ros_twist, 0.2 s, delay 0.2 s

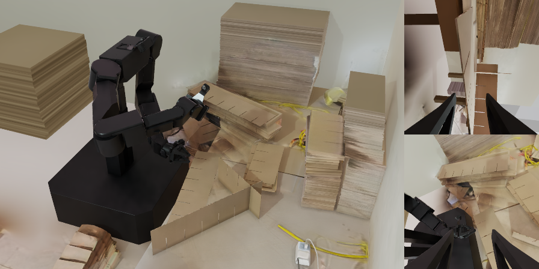R 398 -138 390, -2 85 -53, 92 -20 -34, 48. L 290 -14 13, 99 -13 -11, 10 -2 99, 39. Camera 908 -1529 1274, -28 78 -56, 94 34 0

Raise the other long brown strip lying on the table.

right_twist: {linear: {x: 0.002, y: -0.007, z: 0.001}, angular: {x: 0.00, y: -0.02, z: -0.03}}
right_gripper: {position: 0.050}
left_twist: {linear: {x: 0.033, y: -0.003, z: -0.016}, angular: {x: 0.00, y: 0.00, z: 0.00}}
left_gripper: {position: 0.040}
